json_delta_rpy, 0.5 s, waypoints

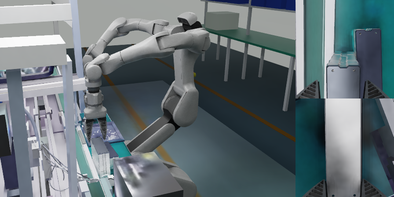R 226 -358 53, 0 -1 -100, 90 -44 0, 49. L 346 258 145, 0 0 -100, -100 2 0, 65. Base. Camera 668 1675 870, -36 -87 -34, -92 38 0

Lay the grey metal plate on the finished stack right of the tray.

{"right": {"position": {"x": 5.1, "y": 1.0, "z": -15.7}, "rotation": {"roll": 0.3, "pitch": 0.1, "yaw": 0.1}, "grip": 0.09}, "left": {"position": {"x": 0.2, "y": -2.4, "z": -2.0}, "rotation": {"roll": -0.3, "pitch": 0.0, "yaw": 0.0}, "grip": 0.53}, "base": {"forward": -0.1, "left": 0.1, "turn_left": 0.0}}
